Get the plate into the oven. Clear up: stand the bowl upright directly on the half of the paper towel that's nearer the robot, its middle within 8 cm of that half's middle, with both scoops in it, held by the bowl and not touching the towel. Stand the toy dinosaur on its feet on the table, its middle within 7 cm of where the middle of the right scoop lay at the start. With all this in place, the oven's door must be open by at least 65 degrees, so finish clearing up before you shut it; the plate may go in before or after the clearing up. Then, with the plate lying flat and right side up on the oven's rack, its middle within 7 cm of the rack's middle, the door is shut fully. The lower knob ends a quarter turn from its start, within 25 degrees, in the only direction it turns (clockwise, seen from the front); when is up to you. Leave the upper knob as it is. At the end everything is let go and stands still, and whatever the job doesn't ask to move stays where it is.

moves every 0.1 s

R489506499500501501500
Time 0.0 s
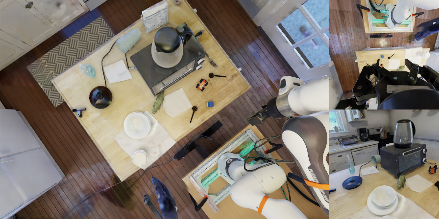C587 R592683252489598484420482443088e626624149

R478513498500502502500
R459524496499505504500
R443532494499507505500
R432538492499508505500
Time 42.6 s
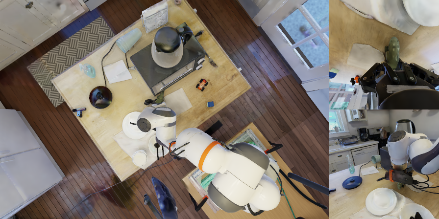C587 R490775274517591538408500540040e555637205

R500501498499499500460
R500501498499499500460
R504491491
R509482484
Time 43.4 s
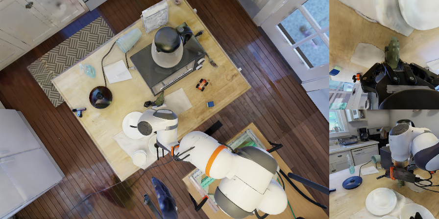C587 R490768271514591539407499538040e559633202

R514479490
R513487491
R512491492499502497490
R511492493499502498490
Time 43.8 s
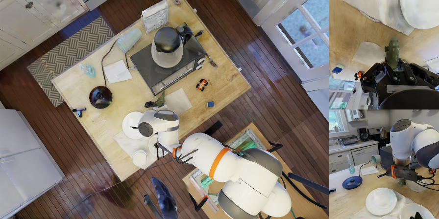C587 R491766270515591539408499538040e561631201

R509491494
R506492495
R503494496
R501498498
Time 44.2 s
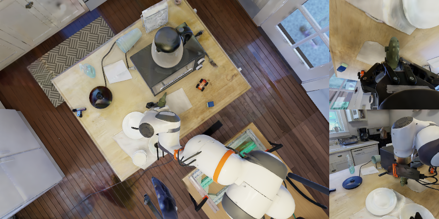C587 R493764268516591538408500539040e563630200

hold
R499502501
R499502502
R499502503
R499502503
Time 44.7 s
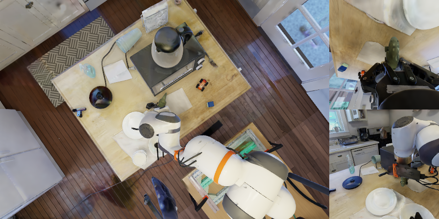C587 R494764268516591538408500539040e563629199

R498502503
R498502502
R498502501
R497502501
R509499505500498500490
R520496510500497500490
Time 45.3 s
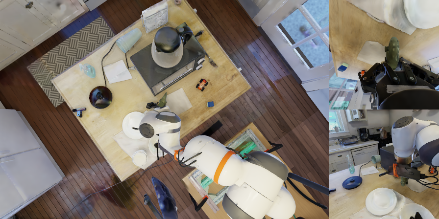C587 R494764268517591538408501539040e563629199

R539491517500494500490
R555485520500492501490
R569479524501489502490
R576475524501488502490
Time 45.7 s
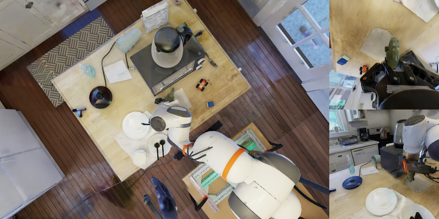C587 R508762277516591538406502533040e570626200

R579475523501487502490
R578476521500487502490
R576480522500487502490
R574483523500487503490
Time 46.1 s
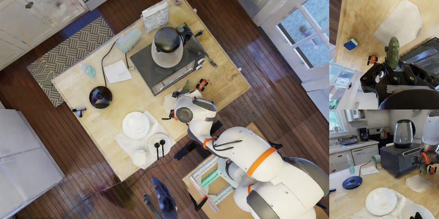C587 R532757287512591539403503524040e583621198

R573486526501487503490
R571489527501486502490
R568491528501487502490
R564493529501487501490
